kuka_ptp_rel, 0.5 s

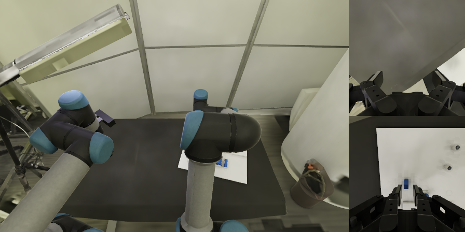R joints -189 -61 98 -127 -90 9, 631 -215 60, 0 0 -100, -31 -95 0, 21. L joints -204 -117 115 -90 -90 17, 331 247 320, 2 -2 -100, -66 -75 0, 85. Camera -113 -48 970, 69 -2 -72, -5 -100 -2

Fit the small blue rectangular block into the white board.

R: PTP_REL {A1 -0.06, A2 0.06, A3 0.01, A4 -0.06, A5 0.00, A6 -0.06}
